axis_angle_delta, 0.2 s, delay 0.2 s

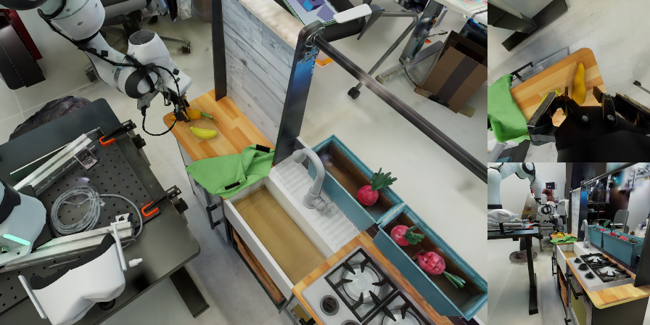R 540 204 26, 18 -8 -98, 42 91 0, 60. Camera 306 -534 970, 27 42 -87, 84 -55 -1

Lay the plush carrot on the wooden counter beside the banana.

position: 0.0 -0.1 7.7; rotation: -0.77 0.63 0.10 0.2; gripper: 6.0
